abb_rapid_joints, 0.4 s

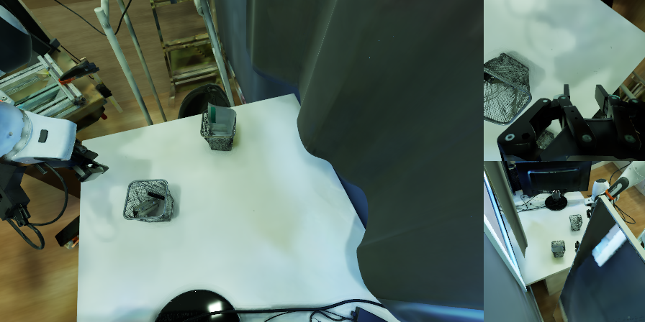R joints 20 9 1 -146 27 149 -92, 395 185 147, -13 21 -97, -99 -1 13, 41. Camera 801 272 628, -32 31 -89, 69 73 1
MoveAbsJ [19.9,8.8,1.3,-145.7,27.5,149.4,-92.1], vmax, fine, tool0;
g_MoveTo 40.8;

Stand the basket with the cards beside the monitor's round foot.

MoveAbsJ [28.4,10.2,5.7,-138.3,11.3,153.7,-89.3], vmax, fine, tool0;
g_MoveTo 40.0;
